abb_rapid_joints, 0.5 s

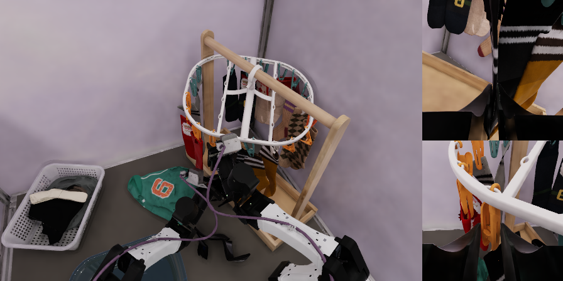R joints 23 65 51 28 24 -7, 398 -227 375, 98 -5 20, -5 -100 0, 22. L joints -57 132 91 57 -1 -23, 359 -252 242, 55 -79 28, -81 -43 39, 4. Camera -121 -16 1013, 62 -24 -74, -38 -93 -1
T_ROB_R: MoveAbsJ [22.9,65.5,51.4,28.2,24.5,-6.7], vmax, fine, tool0;
T_ROB_R: g_MoveTo 22.4;
T_ROB_L: MoveAbsJ [-57.1,131.6,90.8,57.4,-1.4,-23.2], vmax, fine, tool0;
T_ROB_L: g_MoveTo 4.4;

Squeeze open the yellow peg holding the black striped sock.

T_ROB_R: MoveAbsJ [22.7,65.4,51.1,28.4,24.9,-7.1], vmax, fine, tool0;
T_ROB_R: g_MoveTo 6.3;
T_ROB_L: MoveAbsJ [-57.1,130.8,91.3,57.1,-1.6,-23.1], vmax, fine, tool0;
T_ROB_L: g_MoveTo 0.0;
